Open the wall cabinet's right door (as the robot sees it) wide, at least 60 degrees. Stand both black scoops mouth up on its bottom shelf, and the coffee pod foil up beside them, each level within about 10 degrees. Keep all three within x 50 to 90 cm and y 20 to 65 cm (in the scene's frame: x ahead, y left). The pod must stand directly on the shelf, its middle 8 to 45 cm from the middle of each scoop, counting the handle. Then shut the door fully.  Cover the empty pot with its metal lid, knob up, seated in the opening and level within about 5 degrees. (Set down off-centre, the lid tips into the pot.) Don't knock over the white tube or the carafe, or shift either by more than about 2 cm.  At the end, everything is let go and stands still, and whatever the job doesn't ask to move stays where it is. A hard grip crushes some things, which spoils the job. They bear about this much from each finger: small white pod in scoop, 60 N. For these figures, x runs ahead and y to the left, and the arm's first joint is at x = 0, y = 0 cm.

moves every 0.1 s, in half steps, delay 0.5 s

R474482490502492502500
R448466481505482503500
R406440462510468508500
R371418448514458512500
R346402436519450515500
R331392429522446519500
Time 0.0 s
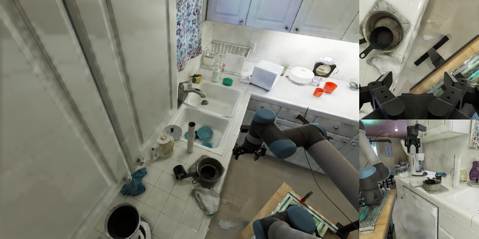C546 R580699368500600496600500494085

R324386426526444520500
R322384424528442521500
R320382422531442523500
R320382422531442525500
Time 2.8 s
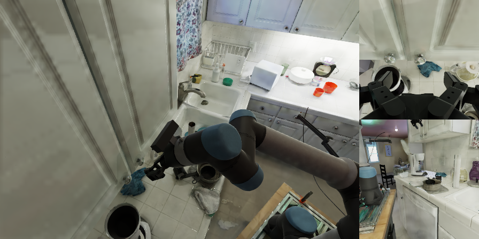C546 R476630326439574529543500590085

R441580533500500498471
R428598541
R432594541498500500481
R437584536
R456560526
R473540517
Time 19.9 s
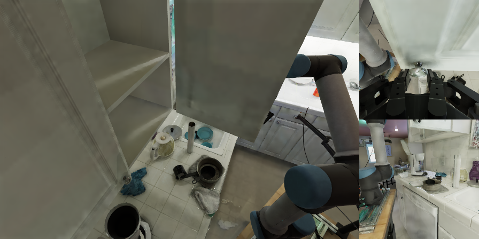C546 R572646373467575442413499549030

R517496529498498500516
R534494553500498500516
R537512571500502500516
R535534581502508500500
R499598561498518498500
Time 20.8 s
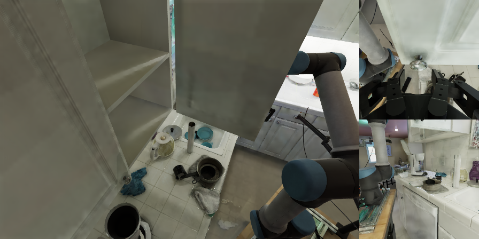C546 R575646378467574442413500549046

R415718489491526504500
R414718487492526503500
R414716487493526505500
R414716487495528505500
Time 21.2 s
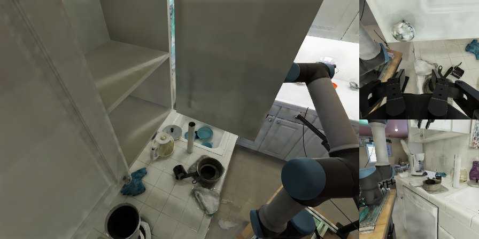C546 R574659385463574443416501555046

R415716489495528507500
R421704490495528507500
R425692489497526509500
R438660493497522507500
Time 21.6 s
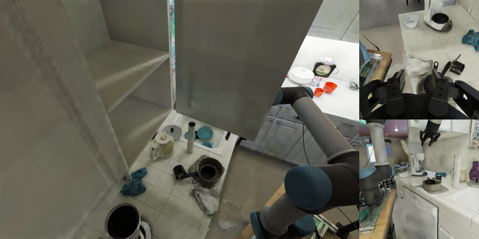C546 R563689385456571445424503564046

R451630499499520506500
R467588500499514504500
R480556500498508502500
R487530498
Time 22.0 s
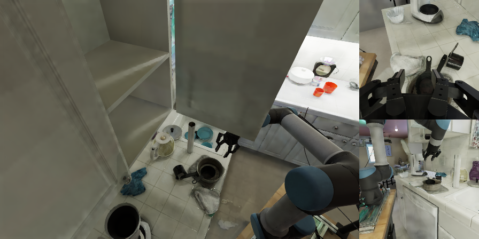C546 R553714384448569449431502573046

R493516497
R495508497
R497504496
R499502496
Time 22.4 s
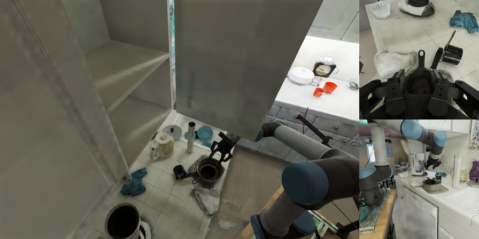C546 R546731384442567454438500578046

hold
hold
hold
hold
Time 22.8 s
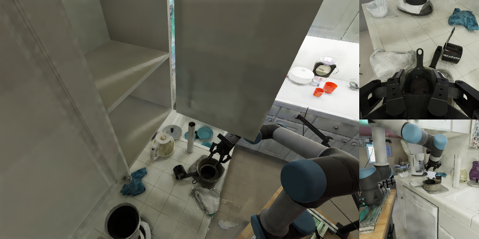C546 R545733384441567454439501579046

hold
R484520489498500502500
R468542477495500507500
R441574456492500512500
R420602439488498514500
R411612433489498516500
R411614433489498516500
R420600441491500516500
R432584449490500514500
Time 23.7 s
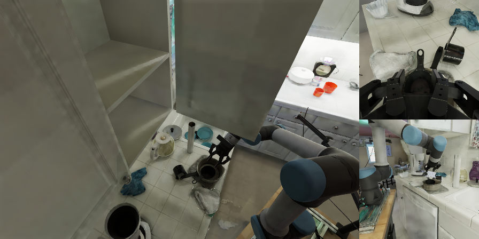C546 R544736383441566453439501579046

R442564458494500509500
R449550464498500502500
R463532474
R477520484
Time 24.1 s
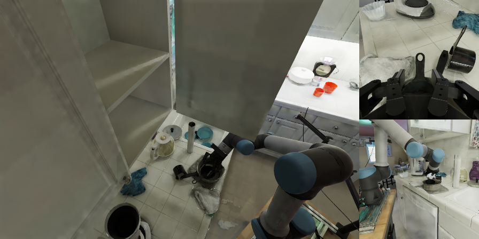C546 R534748375437559450438501579046

R486512490
R493506495
R496504499
hold
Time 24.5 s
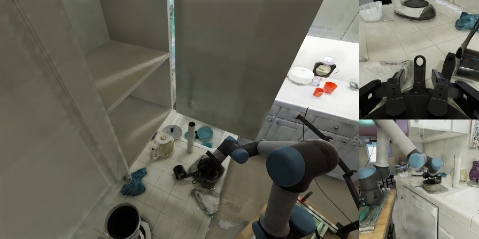C546 R526757370435555448438500578046

hold
hold
hold
hold
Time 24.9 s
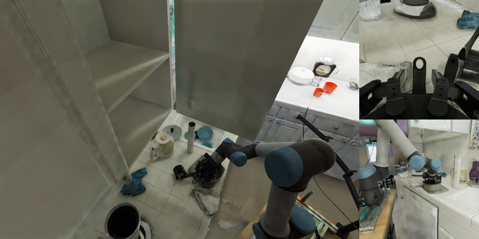C546 R524758368435556449438500578046

hold
R500498500500500500460
R500498500500500500460
R500498500500500500460
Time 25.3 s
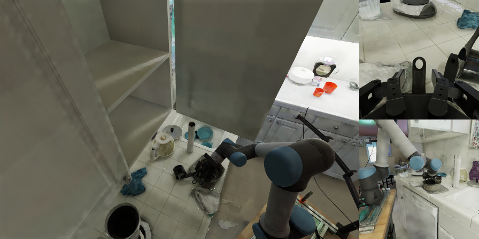C546 R524759368435556449438500579046

hold
R500498500500500502465
R500498502500500502478
R500498502500500502478
R502498502500500500478
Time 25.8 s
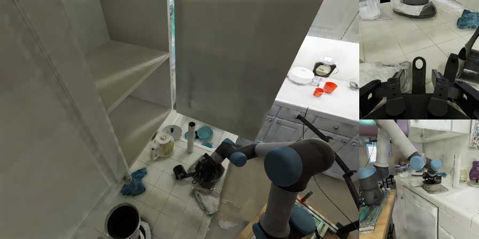C546 R524759368435556449438500579041

R502474500
R502450500
R500422500
R500402502
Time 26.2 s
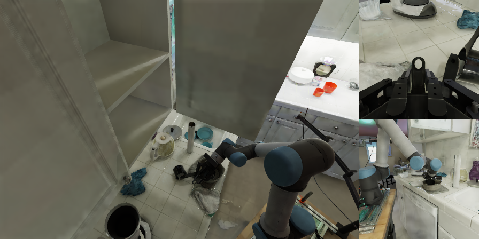C546 R524759368435556449438500578022

R500406502
R501416504
R501442504
R499462504
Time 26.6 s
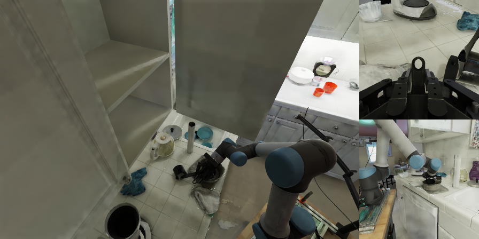C546 R524756368435556448438501578022

R499478504
R499488504
R499492504
R500496502
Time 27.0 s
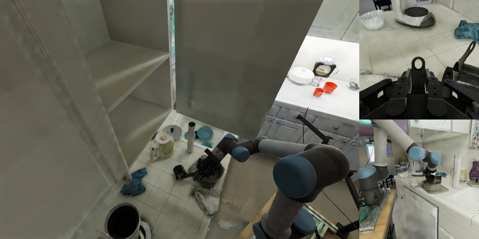C546 R524746368435556448438501578022

R500496502
hold
hold
hold
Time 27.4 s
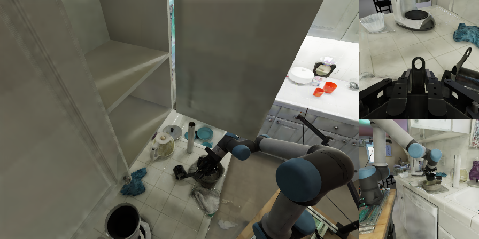C546 R524743368435556448438501578022

hold
hold
hold
R480474489506512501490
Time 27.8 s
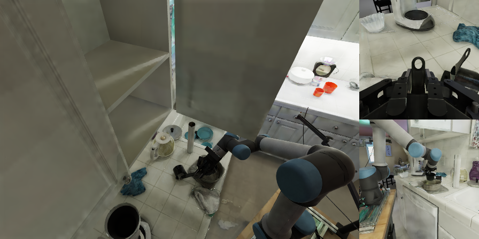C546 R524742368435556449438500578022

R462446478513524502490
R436402459521540504490
R418368441526554508490
R409342433529562513490
R404326428528566519490
R402308426527572526490
R402294426526576532490
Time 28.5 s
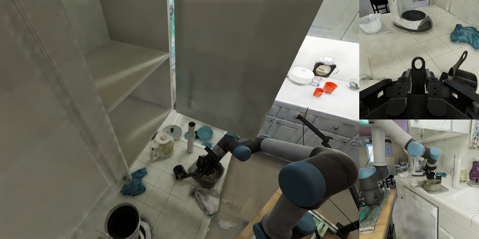C546 R522739368433557453441498581022

R402284430524578534490
R405274434523578537490
R408272437519576537490
R411274443517572538490
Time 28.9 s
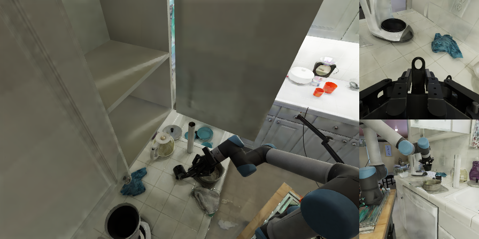C546 R511722362423560477462486592022

R410278449510566535490
R411282455507560529490
R405288466495548519490
R400294477488538510490
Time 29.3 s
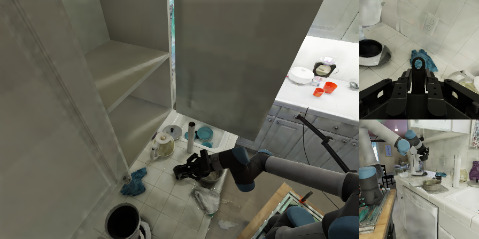C546 R500699354415552509494473596022

R389310491478526500490
R381326505470518493490
R355350520465514486490
R335368533460510483490
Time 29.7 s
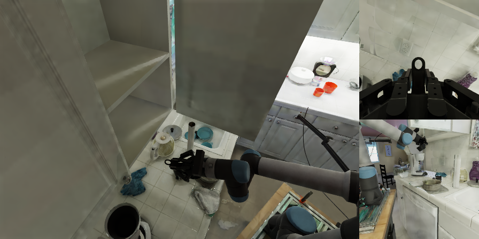C546 R489672348415539536525469592022

R317394543458508483490
R304416551459508485490
R301450556464506492490
R297476560467506498490
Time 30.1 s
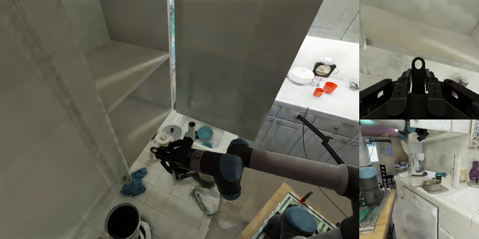C546 R476648347420540544537476590022

R321504556476506504490
R342524550483506507490
R377534542489504508490
R405540535495502505490
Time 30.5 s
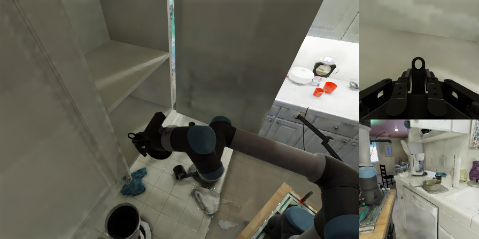C546 R455633352424552540540489591022

R437548523
R460554515500498498490
R479552508496498491490
R490550502493498485490
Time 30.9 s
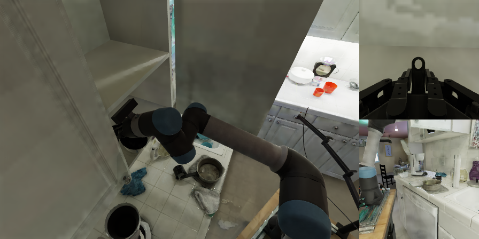C546 R434630359425555536543499590022

R494544501493500481490
R492534503493500481490
R492526503496500487490
R492520503496500491490
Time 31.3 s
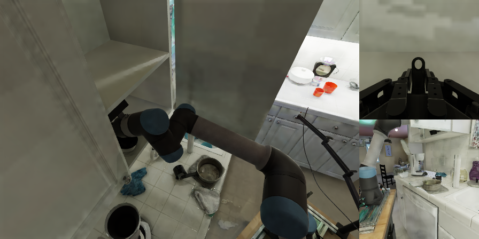C546 R425634362424554536543501590022

R494516501497500494490
R494514501
R494512501
R494512501
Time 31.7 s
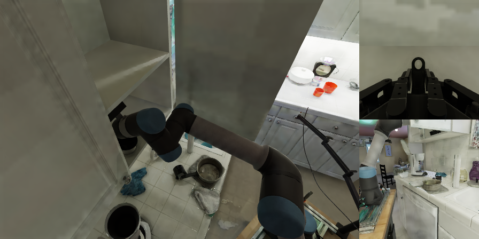C546 R425638362427559534543501590022

R494512501
R496510501
R498506500
R498504500
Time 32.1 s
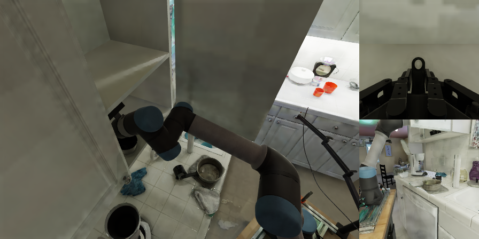C546 R425639362429562534543501590022

hold
hold
hold
hold
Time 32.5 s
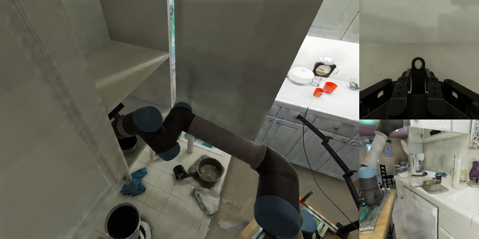C546 R424640363429563533543501590022

hold
R502498500500500500526
R502496500500500500526
R515478493500500500526
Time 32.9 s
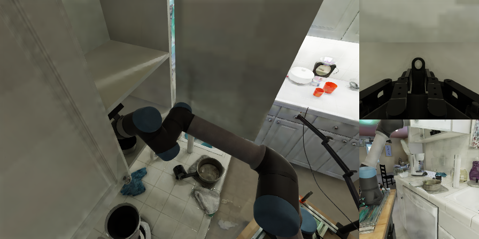C546 R424641363430563533543501590022

R528458487500500500526
R549436477500500500524
R567416468500502500508
R598436456509484506500
R622464446518466511500
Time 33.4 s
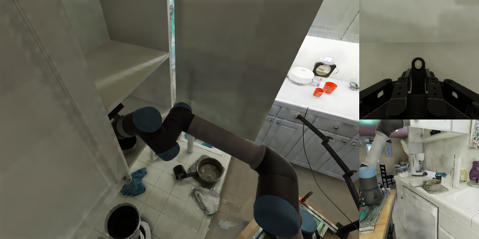C546 R424641363430563533543501590023

R640484443527450505500
R652498440532442498500
R651504447536444485500
R644508452539448477500
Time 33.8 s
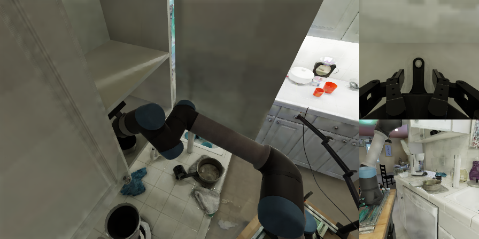C546 R428636361430563533543501590048

R644542462548446463500
R645574470560442451500
R643616483570436439500
R639648496579432431500
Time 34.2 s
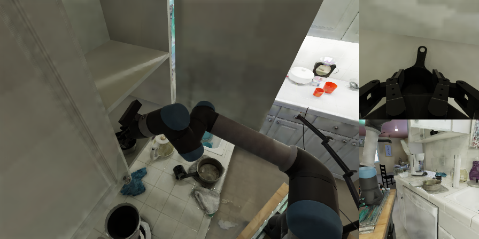C546 R443633354424560526527493596048

R628674510582426424500
R616688522582422422500
R601700533577418419500
R590706539573414418500
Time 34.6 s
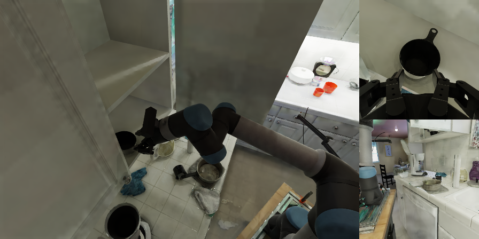C546 R460637350427566521502472596048

R581710544567412417500
R575712548563410418500
R572714550560408416500
R570716553558408415500
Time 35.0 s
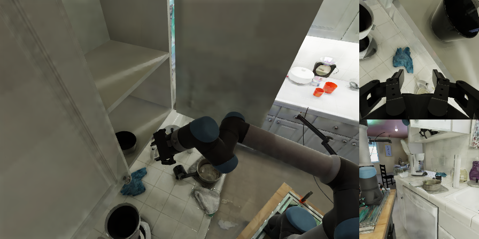C546 R474657350442578525464448577048

R568716553556408413500
R569716555553408411500
R564702550548414416500
R559686546543420419500
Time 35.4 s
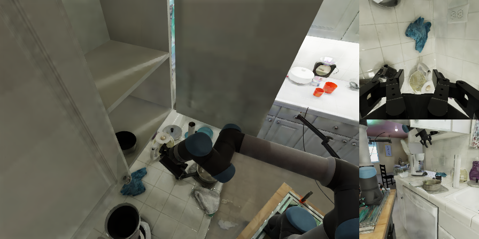C546 R484682356460586532424450541048

R547654538535436433500
R536626532529448446500
R524586522520464464500
R515554514512478478500
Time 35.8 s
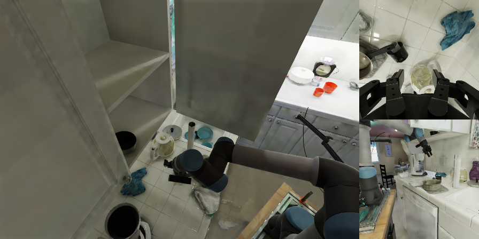C546 R492708362478588541403477498048

R509530506506488487500
R505516503503494493500
R504508499
R502506500
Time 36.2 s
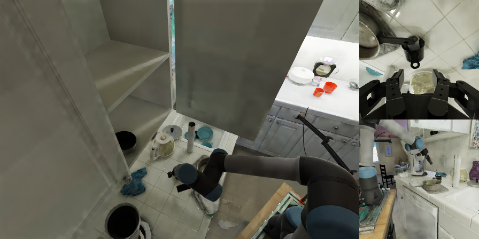C546 R498727368490586551405507469048

R502504500
hold
hold
hold
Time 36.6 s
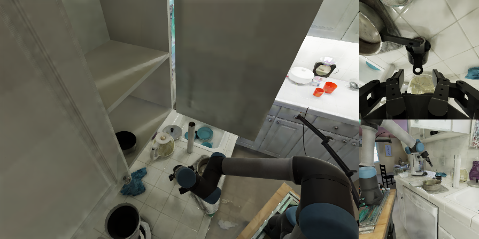C546 R499732369492584553408515463048

hold
hold
R499522514
R497544531
